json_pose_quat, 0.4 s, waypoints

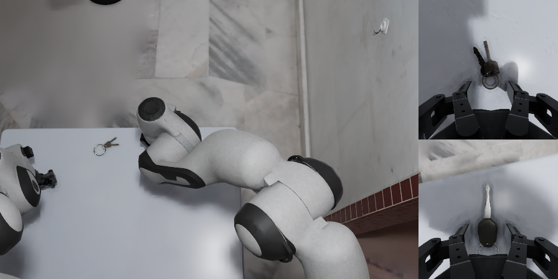R 493 149 18, -1 1 -100, -17 -99 0, 50. L 356 526 19, 0 0 -100, 42 -91 0, 50. Camera 126 -5 1239, 31 1 -95, 3 -100 0
{"right": {"position": [0.493, 0.149, 0.018], "rotation": [0.002, -0.996, 0.084, 0.007], "gripper": 0.050}, "left": {"position": [0.356, 0.526, 0.019], "rotation": [0.001, -0.976, -0.216, 0.002], "gripper": 0.050}}

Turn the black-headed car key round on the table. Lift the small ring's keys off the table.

{"right": {"position": [0.493, 0.149, 0.016], "rotation": [0.000, -0.996, 0.084, 0.005]}, "left": {"position": [0.356, 0.526, 0.016], "rotation": [0.000, -0.976, -0.216, 0.001]}}
